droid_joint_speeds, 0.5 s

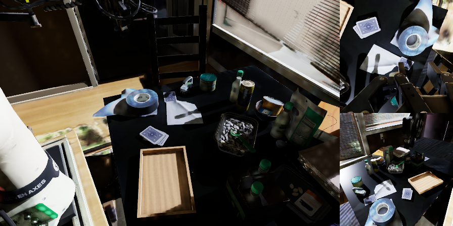R joints 11 -36 14 -147 18 121 12, 350 209 424, 10 20 -98, -9 98 19, 39. Camera 161 -406 623, 37 66 -65, 86 -51 -3

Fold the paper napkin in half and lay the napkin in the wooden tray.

[-0.25, 0.76, 0.12, 0.13, -0.26, 0.52, 0.39, 0.55]
